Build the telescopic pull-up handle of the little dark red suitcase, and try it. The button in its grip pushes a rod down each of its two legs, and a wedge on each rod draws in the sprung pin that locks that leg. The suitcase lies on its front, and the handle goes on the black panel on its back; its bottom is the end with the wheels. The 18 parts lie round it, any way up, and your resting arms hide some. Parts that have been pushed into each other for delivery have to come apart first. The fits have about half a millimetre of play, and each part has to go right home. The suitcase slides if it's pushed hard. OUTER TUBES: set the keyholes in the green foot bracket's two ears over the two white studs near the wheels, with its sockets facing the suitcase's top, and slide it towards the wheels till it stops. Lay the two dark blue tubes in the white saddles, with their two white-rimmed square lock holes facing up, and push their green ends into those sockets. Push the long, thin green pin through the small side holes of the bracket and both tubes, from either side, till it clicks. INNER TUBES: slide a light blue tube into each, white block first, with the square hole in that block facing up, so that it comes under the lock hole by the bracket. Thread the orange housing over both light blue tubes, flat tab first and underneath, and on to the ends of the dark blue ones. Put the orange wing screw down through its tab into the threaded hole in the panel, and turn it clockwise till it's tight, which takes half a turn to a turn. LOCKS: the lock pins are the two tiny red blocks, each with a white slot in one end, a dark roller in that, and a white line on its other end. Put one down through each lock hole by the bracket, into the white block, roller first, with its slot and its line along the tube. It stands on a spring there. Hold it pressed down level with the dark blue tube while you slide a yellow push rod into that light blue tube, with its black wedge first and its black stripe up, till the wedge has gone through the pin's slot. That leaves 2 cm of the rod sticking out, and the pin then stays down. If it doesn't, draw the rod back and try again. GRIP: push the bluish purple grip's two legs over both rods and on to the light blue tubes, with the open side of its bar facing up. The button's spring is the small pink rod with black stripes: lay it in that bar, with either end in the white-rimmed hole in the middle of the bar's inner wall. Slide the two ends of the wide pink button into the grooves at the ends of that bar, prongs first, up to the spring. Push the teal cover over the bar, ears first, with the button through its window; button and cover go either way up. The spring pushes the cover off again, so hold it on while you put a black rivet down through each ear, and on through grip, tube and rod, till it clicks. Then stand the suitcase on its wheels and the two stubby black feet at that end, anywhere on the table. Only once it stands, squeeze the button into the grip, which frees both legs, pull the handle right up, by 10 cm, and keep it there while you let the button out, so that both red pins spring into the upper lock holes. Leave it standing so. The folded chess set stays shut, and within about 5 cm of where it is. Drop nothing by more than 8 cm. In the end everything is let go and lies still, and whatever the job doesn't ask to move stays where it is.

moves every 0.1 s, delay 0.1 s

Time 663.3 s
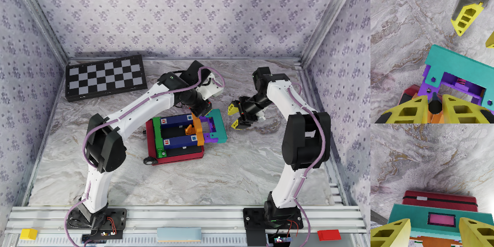C559 R542716380446584497519509402045 L518699384543586528556499417011

R490515489489503500500 L498507501
R496514491490502500500 L498505501
R497513491490502499500 L498502500
R497512491491501499500
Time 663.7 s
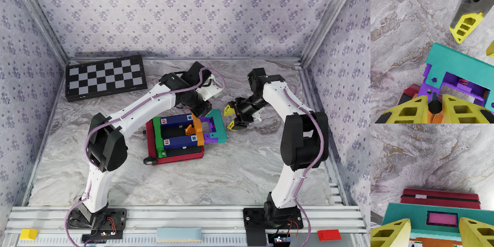C559 R539716379445584497518508402045 L518702384542587527556498417011

R497512491490501499500 L499498500
R497511491491501499500 L499499500
R498507491493500499500 L499498500
R499502492496500500500
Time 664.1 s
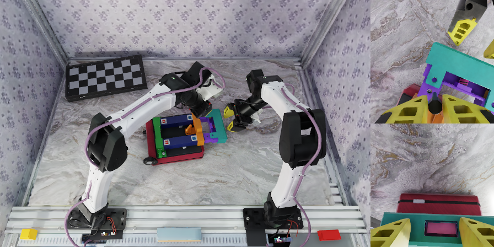C559 R539719378446584493517503401045 L517702384542587527557498418011

R500499494
R500499496
R500499497
hold
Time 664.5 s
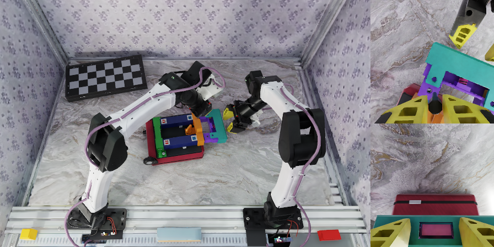C559 R538720377446583491517500401045 L517701384542587527557498418011

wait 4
R497498501
R493497501
R490497501
R489497501
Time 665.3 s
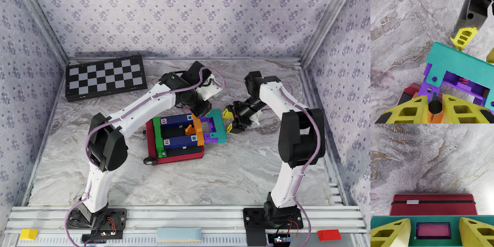C559 R537720376446583490517499401045 L517701384542587527557498418011

R490496502
R490496503
R489495504
R489494504503500502500
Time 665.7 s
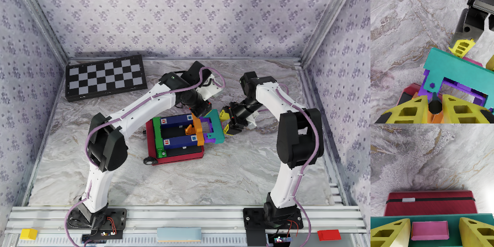C559 R534720375446583488517497402045 L517701384542587527557498418011

R492494504503500502500
R493494505504500502500
R493494505504499502500
R493495505504499502500
